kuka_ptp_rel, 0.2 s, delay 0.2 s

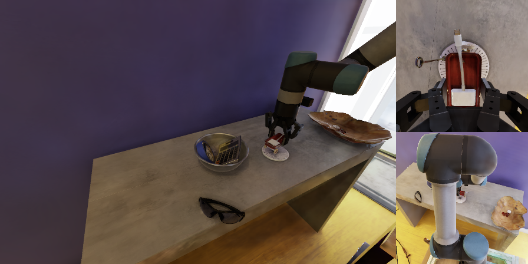R joints -167 -69 122 -143 -90 96, 447 239 80, 0 0 -100, -99 -11 0, 47. Camera 120 759 452, 75 -39 -54, -47 -88 -2

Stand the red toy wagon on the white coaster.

PTP_REL {A1 -0.02, A2 0.55, A3 0.15, A4 -0.71, A5 0.00, A6 -0.02}
GRIP(6.4)
